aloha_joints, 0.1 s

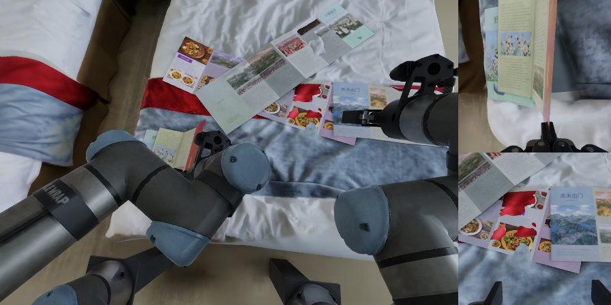R joints -77 -77 -123 -44 84 11, 500 -354 243, 43 0 -90, 0 -100 0, 87. L joints -123 -93 -115 -78 115 -33, 326 75 144, 2 48 -87, -6 -87 -49, 2. Camera 251 -64 717, 28 6 -96, 10 -99 -3
[-2.139, -1.618, -2.011, -1.354, 2.005, -0.571, 0.02, -1.349, -1.344, -2.152, -0.776, 1.473, 0.197, 0.99]

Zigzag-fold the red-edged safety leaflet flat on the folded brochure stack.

[-2.085, -1.568, -2.074, -1.255, 1.938, -0.483, 0.00, -1.349, -1.344, -2.152, -0.776, 1.473, 0.197, 0.99]
